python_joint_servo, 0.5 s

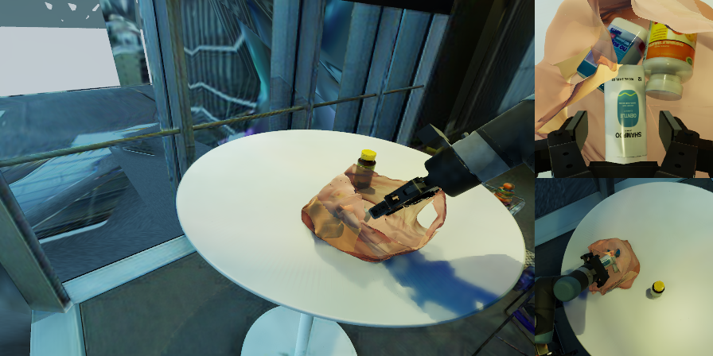R joints -209 -88 142 -165 -57 -20, 493 38 90, 53 34 -78, 7 -93 -35, 57. Camera 307 477 393, 68 -53 -50, -61 -80 2
arm.servo_j([-3.641, -1.543, 2.474, -2.875, -0.988, -0.353])
arm.gripper.move(0.057)

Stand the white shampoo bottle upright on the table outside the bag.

arm.servo_j([-3.597, -1.284, 2.494, -3.238, -0.953, -0.265])
